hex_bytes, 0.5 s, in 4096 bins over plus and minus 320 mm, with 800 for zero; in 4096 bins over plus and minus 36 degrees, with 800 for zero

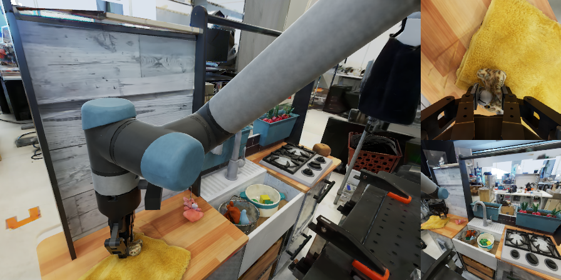R -146 388 305, 1 100 0, 13 0 -99, 28. Camera 429, 3 40 91, 100 -9 0

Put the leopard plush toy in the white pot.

81080274D8027FD826FFF
